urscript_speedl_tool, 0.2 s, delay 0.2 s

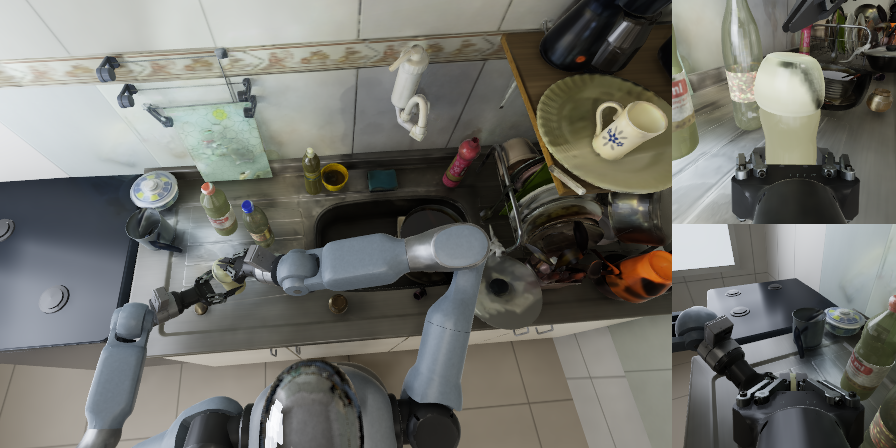R -327 907 309, -81 53 25, 30 1 95, 8. L -324 1059 311, 75 42 51, 57 0 -82, 65. Camera 1266, -1 90 43, 100 1 0

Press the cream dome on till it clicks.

speedl(in_tool([0.000, 0.000, 0.000, 0.00, 0.00, 0.00]), a=5) # right
rq_move(104) # right
speedl(in_tool([0.000, 0.000, 0.000, 0.00, 0.00, 0.00]), a=5) # left
rq_move(14) # left
